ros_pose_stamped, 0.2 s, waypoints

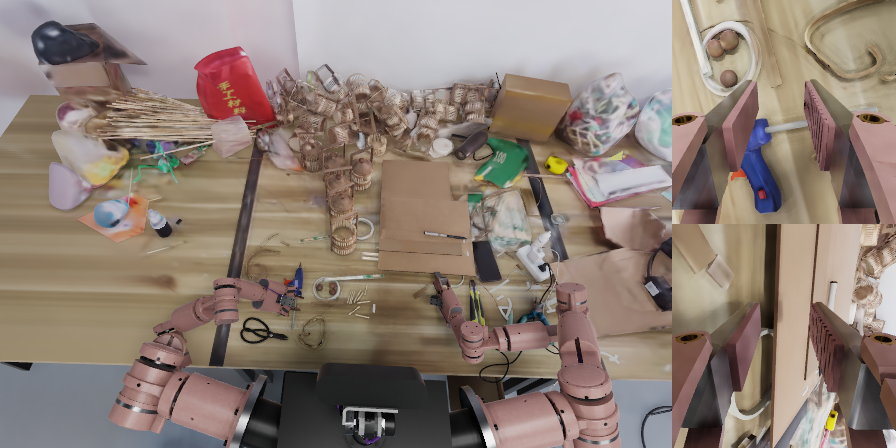R 468 -265 47, 87 11 -47, 47 5 88, 31. L 339 196 102, 22 -44 -87, -91 23 -35, 29. Camera -119 39 1267, 55 4 -84, 5 -100 -1
right_pose: {position: {x: 0.4681, y: -0.2647, z: 0.0473}, orientation: {x: 0.570, y: 0.642, z: 0.386, w: 0.338}}
right_gripper: {position: 0.0307}
left_pose: {position: {x: 0.3393, y: 0.1964, z: 0.1023}, orientation: {x: 0.567, y: -0.784, z: 0.252, w: 0.039}}
left_gripper: {position: 0.0291}

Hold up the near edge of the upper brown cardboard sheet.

right_pose: {position: {x: 0.4680, y: -0.2655, z: 0.0473}, orientation: {x: 0.571, y: 0.643, z: 0.383, w: 0.338}}
right_gripper: {position: 0.0295}
left_pose: {position: {x: 0.3577, y: 0.1348, z: 0.1024}, orientation: {x: 0.524, y: -0.794, z: 0.306, w: -0.019}}
left_gripper: {position: 0.0303}
